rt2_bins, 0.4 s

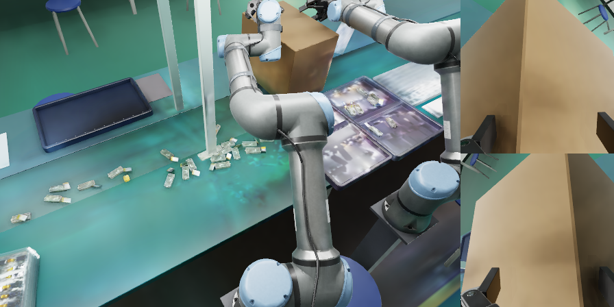R 840 -459 327, 55 60 -58, 4 -71 -70, 88. L 836 -280 324, 63 -52 -58, 6 -71 70, 88. Camera -161 495 956, 56 -33 -76, -50 -87 0

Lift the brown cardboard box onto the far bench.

0 141 126 128 128 128 128 0 142 126 128 128 128 128 0
